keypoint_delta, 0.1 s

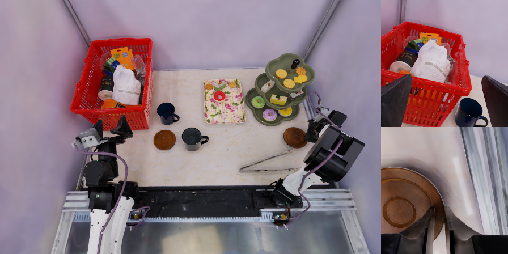R 528 923 452, 16 82 54, 96 0 -29, 12. L -297 608 375, -15 -31 94, 97 -25 8, 86. Camera 954, -3 87 49, 100 4 0

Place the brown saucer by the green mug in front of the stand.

R500504497508502495485503503 L500500500500500500500500500
